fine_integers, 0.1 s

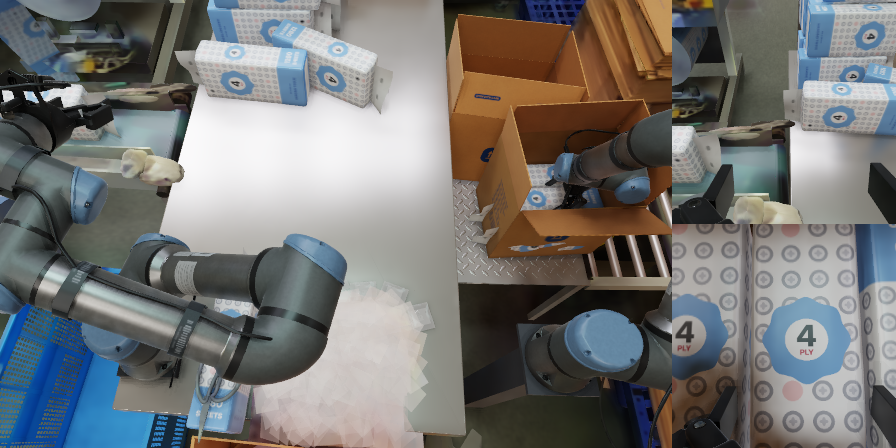R 522 -619 171, -3 38 -93, 100 7 0, 88. L 375 526 748, 85 -1 -52, -2 -100 -1, 88. Camera -201 27 1415, 44 2 -90, 3 -100 -1
52250,-61857,17071,-19373,-20670,-3792,8760,37533,52650,74805,27367,-351,15335,8759

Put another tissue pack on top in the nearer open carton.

52273,-61861,18473,-19385,-20660,-3795,8760,37534,52651,74806,27367,-351,15335,8760
